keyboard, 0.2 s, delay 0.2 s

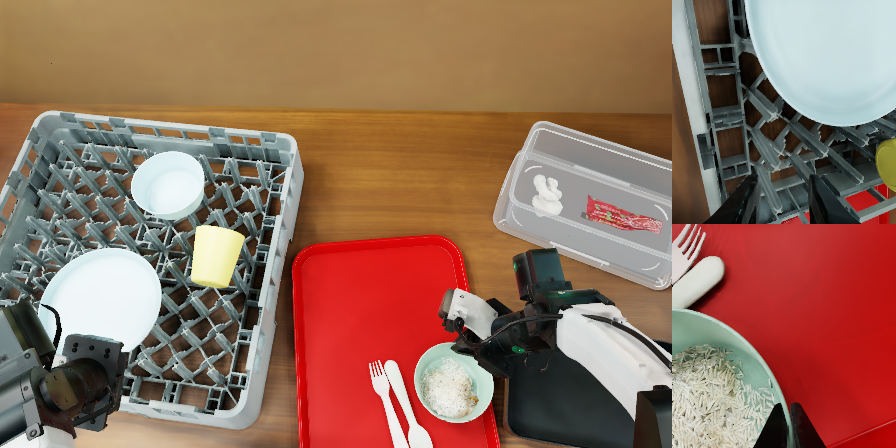R 179 845 204, -53 85 3, 36 19 91, 5. L -302 709 146, -1 92 39, 17 -38 91, 25. Camera 891, -2 89 45, 100 2 0

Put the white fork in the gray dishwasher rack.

R> d31 r43 s1 i1 e3 x5 L> d58 f2 i1 e12 j3
